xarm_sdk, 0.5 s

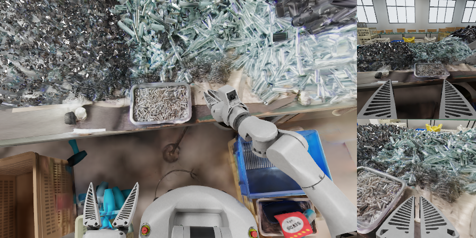R 706 -16 39, 68 37 -63, 47 -88 -1, 12. L 340 274 185, 93 4 -36, 4 -100 -1, 119. Camera 360 75 796, 30 3 -95, 3 -100 -2
right.set_servo_cartesian([706.4, -15.9, 39.1, -179.2, -50.6, 27.6])
right.set_gripper_position(83)
left.set_servo_cartesian([339.6, 274.2, 184.6, -178.6, -68.6, 0.7])
left.set_gripper_position(842)

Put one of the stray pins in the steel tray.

right.set_servo_cartesian([711.6, -28.8, 13.4, -179.7, -53.4, 30.4])
right.set_gripper_position(86)
